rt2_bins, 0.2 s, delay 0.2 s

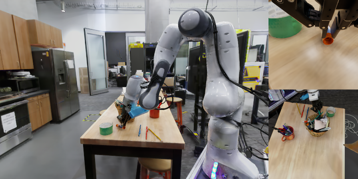R 525 58 35, 35 -2 -94, -9 -100 -1, 15. Camera -57 654 419, 62 -76 -18, -77 -63 -1

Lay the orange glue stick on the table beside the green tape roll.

0 128 128 128 128 128 128 255
